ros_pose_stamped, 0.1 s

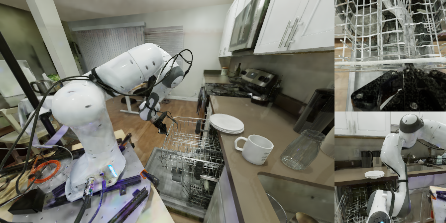R 465 187 -199, 39 -50 -77, -79 -61 -1, 1. Camera 27 -416 404, 52 72 -45, 81 -59 0
pose: {position: {x: 0.4651, y: 0.1872, z: -0.1992}, orientation: {x: 0.844, y: -0.419, z: 0.304, w: 0.143}}
gripper: {position: 0.0006}

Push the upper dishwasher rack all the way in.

pose: {position: {x: 0.5330, y: 0.1077, z: -0.2032}, orientation: {x: 0.833, y: -0.401, z: 0.343, w: 0.165}}
gripper: {position: 0.0000}
